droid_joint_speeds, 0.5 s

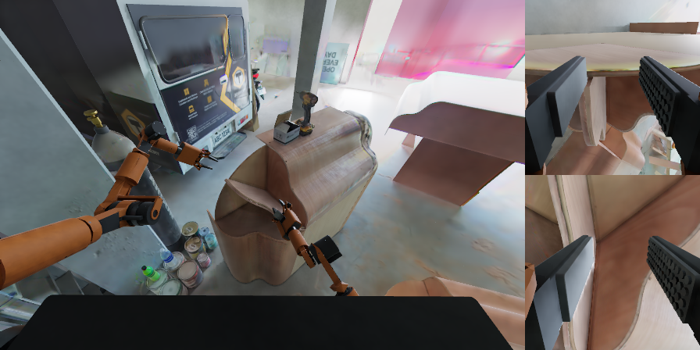R joints 110 -91 -119 -90 -15 45 -24, 560 -75 172, 90 19 -40, 43 -57 70, 41. L joints -143 -92 90 -50 -32 75 -38, 772 257 247, 42 -55 -72, 44 -57 69, 41. Torso joints 240. Base. Camera 51 1 835, 74 0 -68, 0 -100 1

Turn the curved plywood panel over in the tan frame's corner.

[0.00, 0.01, -0.01, 0.00, 0.00, 0.00, 0.00, 0.44, -0.01, 0.00, 0.00, 0.00, 0.00, 0.00, 0.00, 0.44, -0.064, 0.000, 0.000, 0.000]
